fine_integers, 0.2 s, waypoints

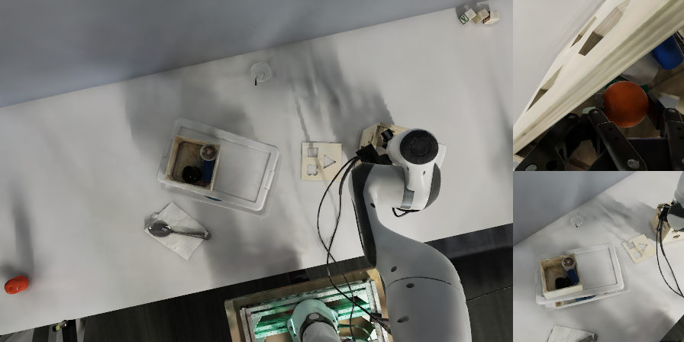R 524 -352 75, 1 -33 -95, 94 32 -10, 49. Camera 519 84 963, 4 0 -100, -21 -98 -1
52378,-35164,7487,16835,23798,-3879,4924

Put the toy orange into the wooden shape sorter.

52582,-35214,7523,16861,23836,-3995,940
